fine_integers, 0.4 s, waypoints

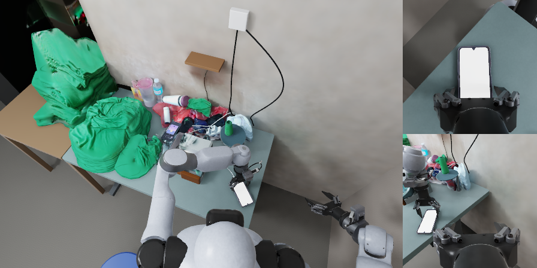R 296 -447 239, 75 31 -59, 37 -93 -1, 90. L 407 -145 9, -20 -9 -97, -39 92 0, 90. Camera -84 42 1304, 55 3 -83, 3 -100 -2
29613,-44651,23931,-26010,-4961,-13251,8980,40728,-14496,922,5771,-28634,678,8980

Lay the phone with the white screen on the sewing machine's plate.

29613,-44651,23931,-26009,-4961,-13251,8980,40697,-14521,188,5727,-28620,651,8980
